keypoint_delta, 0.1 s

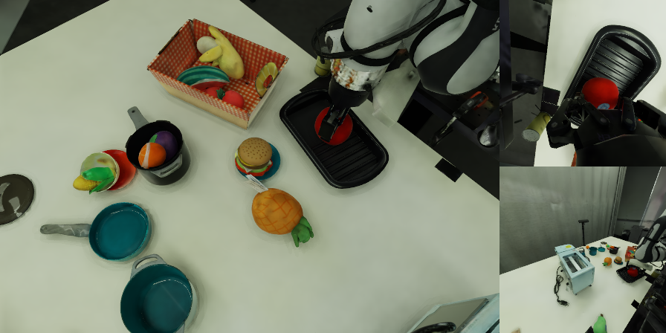R 183 615 411, -1 100 0, -54 0 -84, 69. Camera 650, 0 89 45, 100 0 0

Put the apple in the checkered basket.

R500464500481500466525500535
